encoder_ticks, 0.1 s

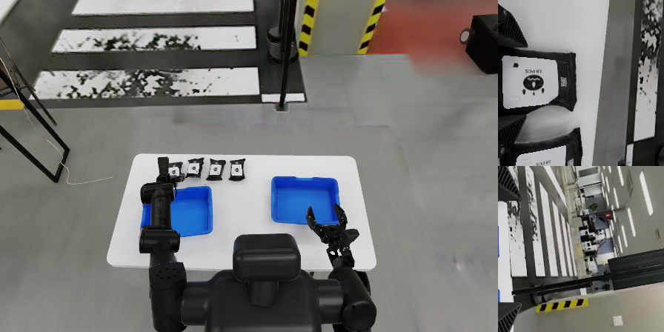R joints 37 -3 -13 -132 -22 3 18, 403 -261 257, 99 17 0, 17 -97 -18, 104. L joints -48 20 -8 -35 15 35 -9, 678 407 21, 68 5 -73, 8 -100 0, 76. Camera -121 27 1334, 55 0 -84, -1 -100 0
2473,2017,1895,544,1800,2080,2255,104,1503,2275,1956,1645,2213,2448,1944,76

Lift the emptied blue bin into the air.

2473,2017,1895,544,1800,2080,2255,104,1503,2274,1955,1645,2212,2448,1944,76
